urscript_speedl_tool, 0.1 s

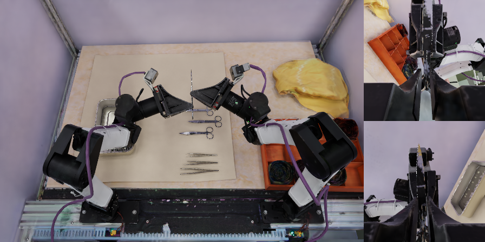R 20 706 486, -84 -23 49, 0 91 42, 11. L -6 722 452, 94 -13 31, 0 -91 -41, 9. Camera 960, -3 88 48, 100 3 0

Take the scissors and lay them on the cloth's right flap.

speedl(in_tool([0.000, 0.000, 0.000, 0.00, 0.00, 0.00]), a=5) # right
rq_move(255) # right
speedl(in_tool([0.000, 0.000, 0.000, 0.00, 0.00, 0.00]), a=5) # left
rq_move(193) # left
